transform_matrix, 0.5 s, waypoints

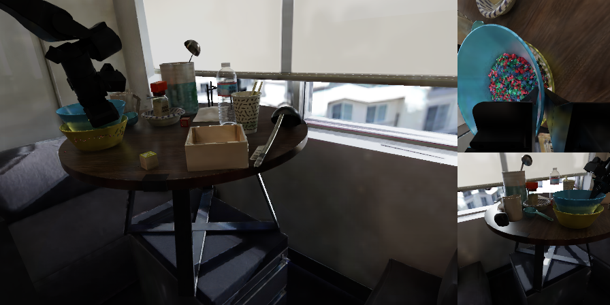R 344 64 89, 34 36 -87, -24 -86 -45, 2. Camera -6 -608 253, 74 56 -38, 59 -81 -5
matrix: 0.911 -0.236 0.338 0.344 -0.356 -0.863 0.358 0.064 0.207 -0.447 -0.870 0.089; gripper: 0.002

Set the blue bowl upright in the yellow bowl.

matrix: 0.911 -0.236 0.337 0.346 -0.356 -0.863 0.359 0.065 0.206 -0.447 -0.870 0.078; gripper: 0.000
